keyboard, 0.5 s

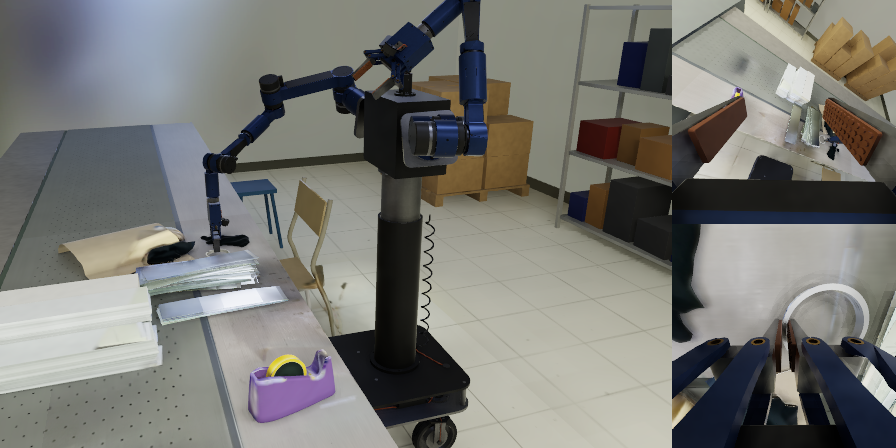R -444 836 2033, 0 100 0, 31 0 -95, 5. L 65 175 1413, -75 64 -17, -54 -43 73, 75. Base. Head 0 47. Camera 874, 0 34 94, 100 0 0

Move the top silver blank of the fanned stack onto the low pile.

R> a1 r27 w1 x5
